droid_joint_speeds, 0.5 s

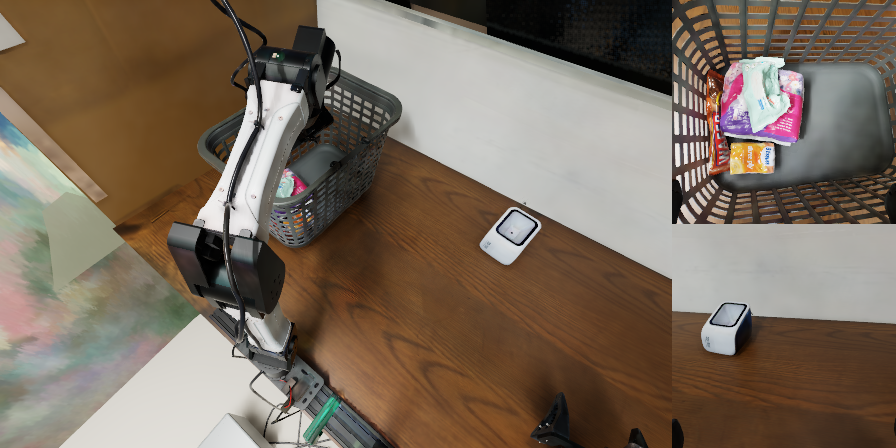R joints 1 1 0 -4 -10 -2, 240 -216 187, 98 18 -7, 19 -98 4, 97. L joints 25 91 106 -78 -21 -54, 292 452 330, 23 52 -82, 97 -15 18, 97. Camera -30 69 755, 44 36 -83, 63 -78 0

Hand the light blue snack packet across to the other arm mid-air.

[0.00, 0.00, 0.00, 0.00, 0.00, 0.00, 0.00, 0.10, 0.18, 0.20, -0.12, 0.03, -0.05, 0.01]
